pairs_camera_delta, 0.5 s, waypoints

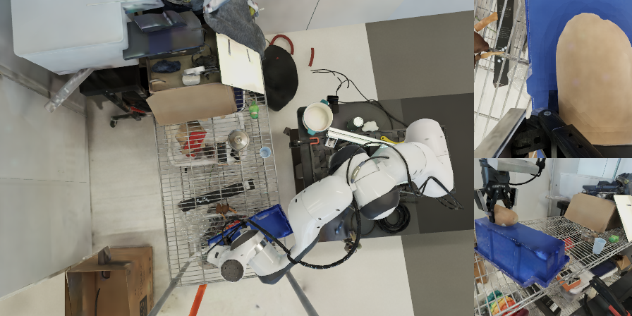R -12 364 1340, 1 8 100, 47 88 -8, 58. Camera 1524, 0 -9 -100

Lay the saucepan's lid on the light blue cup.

position x=+3 y=-11 z=-53 rotation rx=-0.3 ry=+0.0 rz=+0.0 grip=-1
